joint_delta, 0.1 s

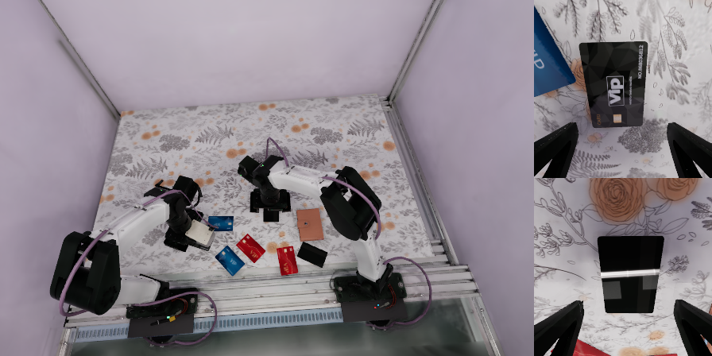R joints 47 117 86 -59 0 49, 261 -31 34, -1 0 -100, -6 -100 0, 80. L joints -21 82 44 -54 0 92, 191 232 33, -3 0 -100, -92 38 3, 81. Camera -119 -12 912, 50 -1 -87, -7 -100 -2

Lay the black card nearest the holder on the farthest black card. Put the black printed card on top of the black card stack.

R502501478520500512501 L486511484540498476499
